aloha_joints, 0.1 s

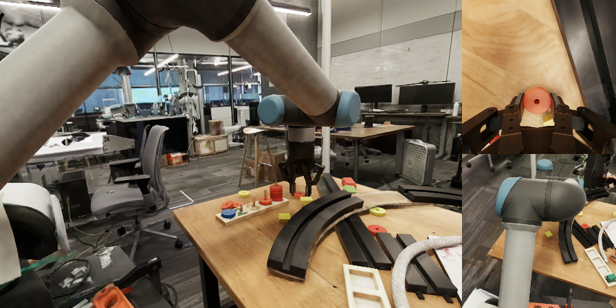R joints -174 -44 71 -118 -90 -15, 735 209 24, -1 0 -100, 36 -93 0, 33. Camera 162 -228 302, 58 79 -22, 80 -60 -5
[-3.042, -0.759, 1.246, -2.051, -1.566, -0.268, 0.39]

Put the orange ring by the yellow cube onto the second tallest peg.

[-3.041, -0.853, 1.131, -1.846, -1.566, -0.268, 0.20]
